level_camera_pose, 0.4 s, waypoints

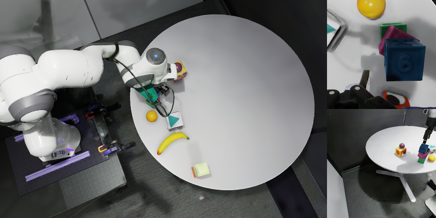R -33 1224 450, -3 100 2, -75 -3 66, 88. Camera 1423, 0 96 27, 100 0 0
R492806362497600502425497566088

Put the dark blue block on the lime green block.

R490808363500600500425500566088
